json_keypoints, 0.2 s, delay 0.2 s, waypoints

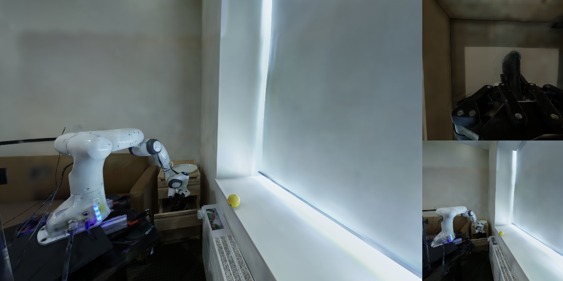R 575 151 75, -14 23 -96, 62 78 10, 26. Camera -115 -781 835, 78 61 -13, 61 -79 0
{"arm": {"points": [592.0, 123.9, 190.3, 561.0, 133.2, 72.4, 589.8, 169.4, 76.9]}}

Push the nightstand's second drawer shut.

{"arm": {"points": [599.4, 126.1, 182.0, 558.5, 122.9, 62.3, 609.4, 184.4, 70.1]}}
